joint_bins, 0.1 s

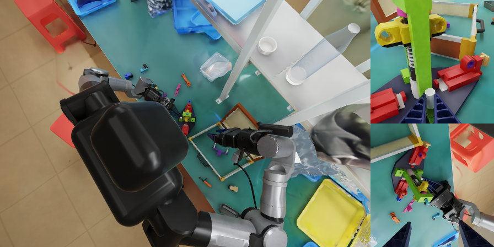R joints -59 -59 37 -102 -113 87 70, 295 -72 282, -32 52 -79, -87 16 46, 54. L joints -2 49 -39 -74 156 54 -130, 249 134 45, 33 -92 -21, -94 -34 -1, 10. Camera 118 -109 1044, 13 19 -97, 81 -58 0

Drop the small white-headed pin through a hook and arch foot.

128 128 128 128 128 128 128 133 128 128 128 128 128 128 128 17
